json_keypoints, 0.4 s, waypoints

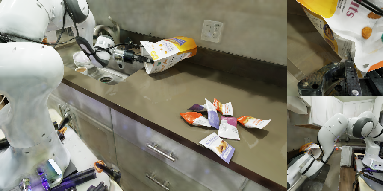R 686 207 46, 53 -84 -10, -67 -49 56, 5. Camera -18 -462 493, 56 59 -58, 73 -69 1
{"arm": {"points": [622.3, 308.5, 58.2, 694.5, 213.7, 39.0, 677.5, 201.3, 53.1]}}

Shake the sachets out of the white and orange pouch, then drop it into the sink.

{"arm": {"points": [631.4, 309.2, 82.3, 703.3, 212.9, 75.5, 689.3, 203.7, 86.3]}}
